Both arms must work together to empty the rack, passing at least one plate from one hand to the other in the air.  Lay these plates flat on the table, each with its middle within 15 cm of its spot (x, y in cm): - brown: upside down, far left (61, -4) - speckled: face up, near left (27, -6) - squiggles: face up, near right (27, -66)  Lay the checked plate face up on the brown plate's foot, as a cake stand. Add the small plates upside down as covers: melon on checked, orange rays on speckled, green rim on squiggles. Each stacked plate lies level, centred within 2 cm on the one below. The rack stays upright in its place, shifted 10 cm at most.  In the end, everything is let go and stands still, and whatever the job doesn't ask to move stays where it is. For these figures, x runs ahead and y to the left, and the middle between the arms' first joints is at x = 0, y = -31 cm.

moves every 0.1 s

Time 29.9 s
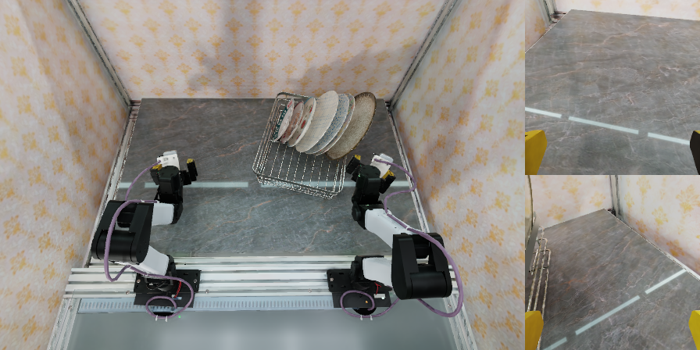C561 R599709377544532584587508451093 L425720385480537591598500521093

R505481486494496504460
R510462472488492508460
R501436474484491512460
R485427483480490514479
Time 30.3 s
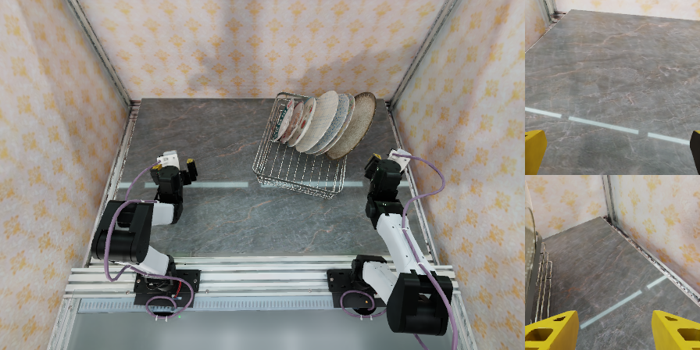C561 R603690373541536584587512452040 L425720385480537591598500521093

R464447496470488516488
R458469498462490517500
R454483509460493517500
R454488515460496515500
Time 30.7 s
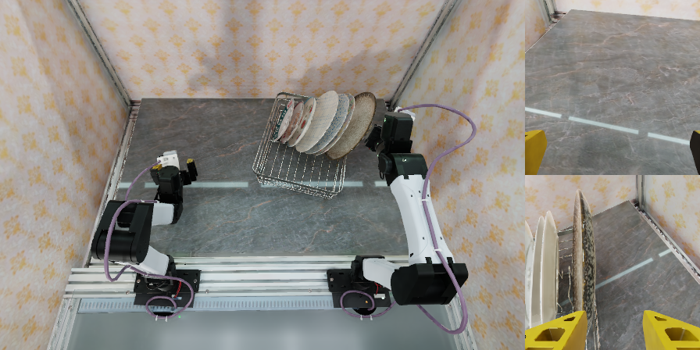C561 R591670381525561575590514459034 L425720385480537591598500521093

R469499503470499511500
R484508489480501507500
R497514476487502503500
R499506482493501502500
